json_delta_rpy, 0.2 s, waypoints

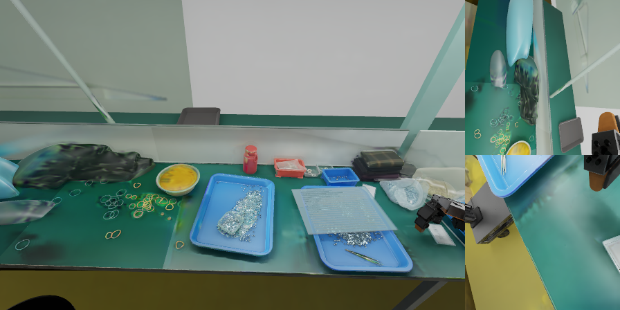R 605 -737 836, -10 38 -92, -21 90 39, 104, tips -95 -62 159, -143 -170 147, -123 -192 135, -38 -90 41, -19 -109 34. L 792 655 1558, 58 5 -81, 63 60 49, 49, tips -96 74 149, -102 123 152, -77 141 150, -38 91 41, -19 109 34. Base. Camera 93 2 1549, 81 0 -59, 0 -100 0

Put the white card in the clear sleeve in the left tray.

{"right": {"position": {"x": -13.6, "y": 8.9, "z": -0.3}, "rotation": {"roll": 0.0, "pitch": 0.1, "yaw": 0.0}, "grip": 0.69, "thumb": {"thumb_x": 0.0, "thumb_y": -0.8, "thumb_z": -0.5}, "index": {"index_x": -0.5, "index_y": -0.8, "index_z": 0.3}, "middle": {"middle_x": -0.9, "middle_y": -0.6, "middle_z": -1.3}, "ring": {"ring_x": -0.1, "ring_y": -0.3, "ring_z": 0.4}, "little": {"little_x": -0.3, "little_y": -0.4, "little_z": 0.0}}, "left": {"position": {"x": -0.1, "y": -0.1, "z": -0.2}, "thumb": {"thumb_x": -0.5, "thumb_y": -0.6, "thumb_z": 0.6}, "index": {"index_x": 0.4, "index_y": -0.5, "index_z": -0.1}, "middle": {"middle_x": 0.4, "middle_y": -0.6, "middle_z": -0.1}, "ring": {"ring_x": 0.3, "ring_y": -0.1, "ring_z": 0.8}, "little": {"little_x": -0.1, "little_y": 0.2, "little_z": 0.1}}}
